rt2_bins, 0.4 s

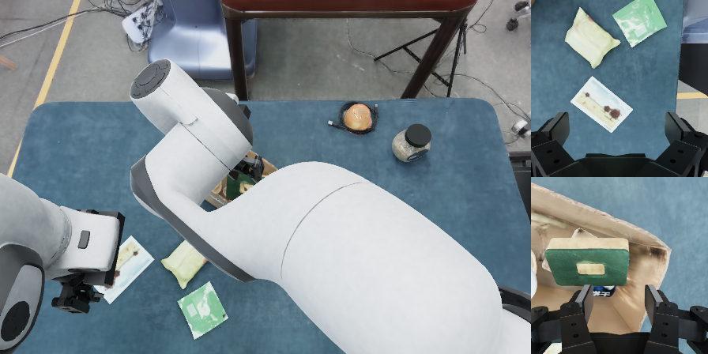R 533 26 202, -2 -33 -94, -27 -91 32, 46. L 324 250 296, -3 2 -100, -100 0 3, 85. Camera 247 -25 866, 39 1 -92, 1 -100 0

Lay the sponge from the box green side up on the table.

0 128 120 98 129 126 128 117 128 128 128 128 128 128 0
